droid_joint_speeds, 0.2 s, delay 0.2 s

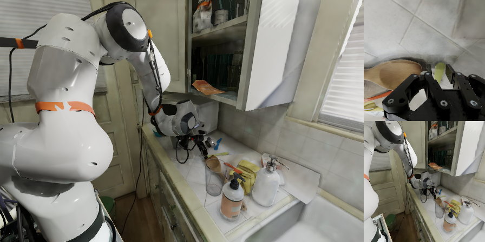R joints -143 -32 151 -130 -3 175 48, 598 38 24, 30 -20 -93, 52 85 -1, 35. Camera 16 -365 511, 66 66 -37, 71 -71 0

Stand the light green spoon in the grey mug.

[0.01, 0.00, 0.00, 0.00, 0.02, 0.00, -0.01, 0.61]
